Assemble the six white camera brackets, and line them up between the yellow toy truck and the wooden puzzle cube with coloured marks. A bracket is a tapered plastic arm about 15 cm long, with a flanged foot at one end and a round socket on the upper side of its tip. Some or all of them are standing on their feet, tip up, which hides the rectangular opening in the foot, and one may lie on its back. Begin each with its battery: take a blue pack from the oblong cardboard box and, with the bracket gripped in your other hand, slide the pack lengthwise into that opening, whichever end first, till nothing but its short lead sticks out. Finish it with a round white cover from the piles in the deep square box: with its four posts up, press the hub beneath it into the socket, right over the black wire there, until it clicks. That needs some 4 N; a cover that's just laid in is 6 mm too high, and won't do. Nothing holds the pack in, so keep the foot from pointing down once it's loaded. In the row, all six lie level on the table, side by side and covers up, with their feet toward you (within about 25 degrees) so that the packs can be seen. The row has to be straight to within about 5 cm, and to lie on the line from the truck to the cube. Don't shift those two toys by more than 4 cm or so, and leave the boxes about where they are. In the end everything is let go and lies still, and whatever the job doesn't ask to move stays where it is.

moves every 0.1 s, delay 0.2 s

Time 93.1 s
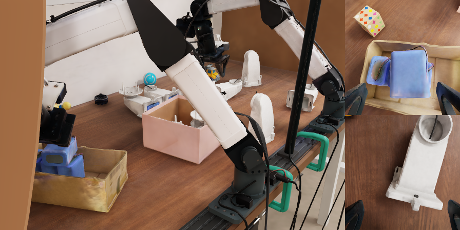C523 R537599566520596521574499433090 L432587418496570572599510495079

R513488504501511502500
R514489505501511502500
R515490505500510502500
R515491505500510501500
R514490505500510502500
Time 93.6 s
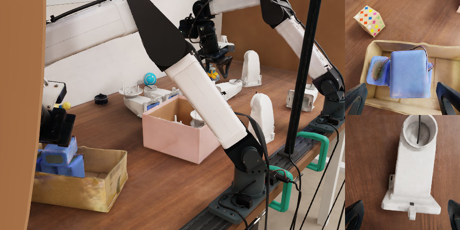C523 R541600566522596518565499424090 L432587418496570572599510495079

R512489504501508501500
R510489503501505501500
R507488502501503501500
R507488502
R506487502
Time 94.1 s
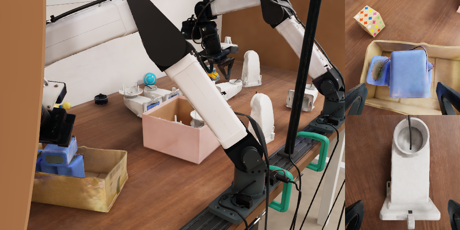C523 R543601566524596516560499420090 L432587418496570572599510495079

R506487502
R505489503
R504493502
R502498501
hold
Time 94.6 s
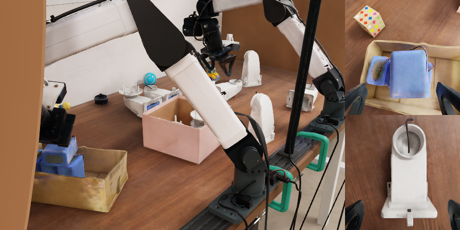C523 R544598567522596517558500419090 L432587418496570572599510495079

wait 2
L501504501
L502509501501501499500
L503516501501501497500
L504522501502501495500
L504530501502500492500
L504539501503500489500
L505540502503500489500
